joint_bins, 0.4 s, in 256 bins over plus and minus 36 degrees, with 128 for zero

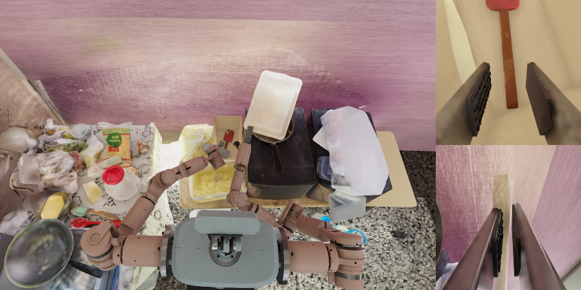R joints -68 104 31 -92 -86 74 -24, 553 -109 471, 94 -23 24, -23 9 97, 7. L joints 17 111 42 -27 -96 37 -41, 624 19 97, 43 -16 -89, -33 -94 1, 32. Camera -94 19 1506, 48 2 -88, 3 -100 0

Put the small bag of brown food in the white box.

128 128 128 128 128 128 128 0 111 119 130 93 142 128 100 187
